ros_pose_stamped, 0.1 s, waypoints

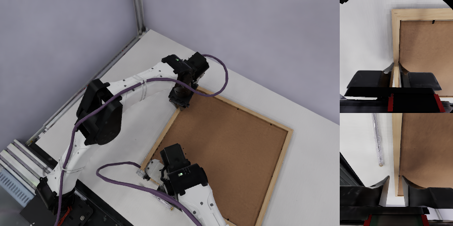R 223 -6 42, -2 10 -99, 100 7 -1, 39. L 492 187 27, 26 2 -96, 8 -100 0, 15. Camera 137 -6 756, 37 26 -89, 57 -82 0
right_pose: {position: {x: 0.2230, y: -0.0056, z: 0.0424}, orientation: {x: -0.683, y: -0.729, z: -0.030, w: 0.042}}
right_gripper: {position: 0.0393}
left_pose: {position: {x: 0.4919, y: 0.1868, z: 0.0272}, orientation: {x: -0.990, y: -0.039, z: -0.134, w: 0.004}}
left_gripper: {position: 0.0151}

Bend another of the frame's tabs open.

right_pose: {position: {x: 0.2275, y: -0.0195, z: 0.0461}, orientation: {x: -0.679, y: -0.733, z: -0.036, w: 0.026}}
right_gripper: {position: 0.0397}
left_pose: {position: {x: 0.4754, y: 0.1897, z: 0.0025}, orientation: {x: -0.995, y: -0.036, z: -0.094, w: 0.013}}
left_gripper: {position: 0.0000}
